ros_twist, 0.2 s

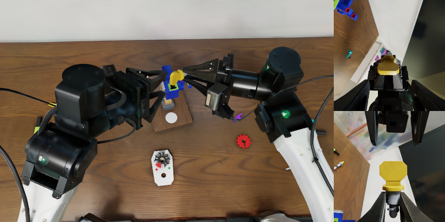R 336 -12 440, 25 97 -5, 47 -7 88, 16. L 296 47 468, 60 -71 -37, 47 -7 88, 46. Camera 50 42 932, 38 -1 -93, -3 -100 0

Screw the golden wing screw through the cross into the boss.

right_twist: {linear: {x: 0.000, y: 0.000, z: 0.000}, angular: {x: 0.00, y: 0.00, z: 0.00}}
right_gripper: {position: 0.000}
left_twist: {linear: {x: 0.000, y: 0.001, z: 0.002}, angular: {x: 0.00, y: 0.00, z: 0.00}}
left_gripper: {position: 0.046}
